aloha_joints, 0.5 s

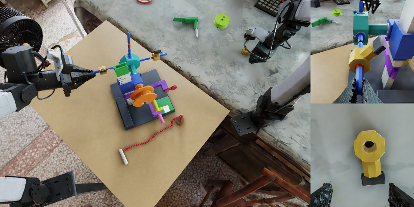R joints -32 95 53 -46 -10 -66, 244 -516 25, 11 14 -98, 55 -83 -6, 60. L joints -22 91 49 5 60 33, 285 121 172, 3 -95 -30, -100 -3 1, 8. Camera -83 15 709, 36 -10 -93, -32 -95 -2
[-0.392, 1.584, 0.847, 0.090, 1.048, 0.572, 0.08, -0.560, 1.662, 0.918, -0.808, -0.182, -1.147, 0.64]

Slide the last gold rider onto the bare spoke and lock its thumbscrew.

[-0.392, 1.594, 0.854, 0.111, 1.059, 0.572, 0.05, -0.785, 1.605, 0.819, -0.683, -0.566, -1.388, 0.64]
